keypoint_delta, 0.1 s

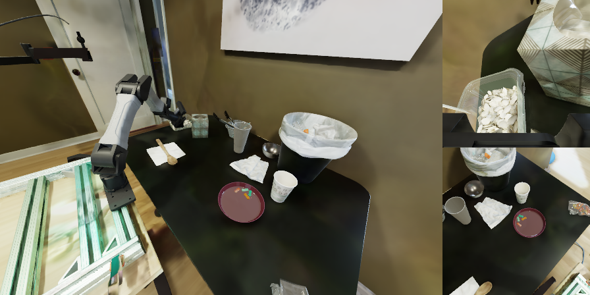R -265 466 956, 52 52 68, 50 46 -73, 42. Camera 514, 4 56 83, 100 -6 0

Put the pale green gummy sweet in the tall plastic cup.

R491473490497495505504502496
